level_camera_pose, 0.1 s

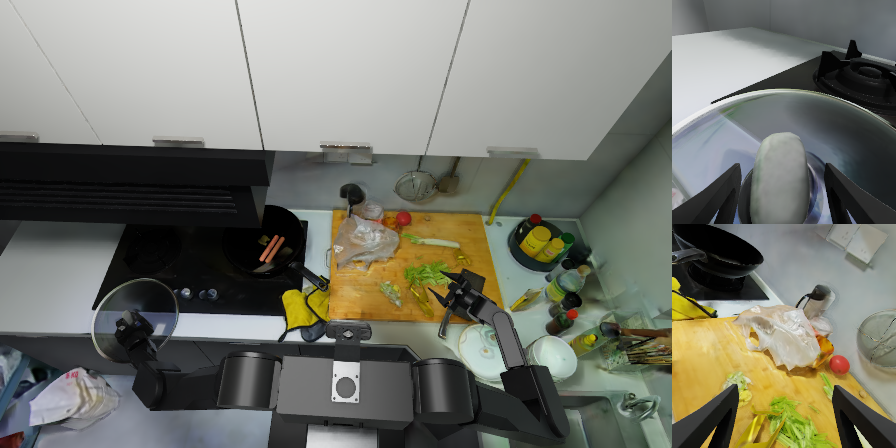R 346 1127 566, -66 26 70, 59 -40 71, 63. L -718 1347 519, -59 21 78, 79 -7 61, 57. Camera 1368, 1 82 57, 100 -2 0
R586782391434526570559460571063 L320837380441521578579493561057

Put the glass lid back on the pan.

R586782392434526570559460571064 L320836380441520578579493561056
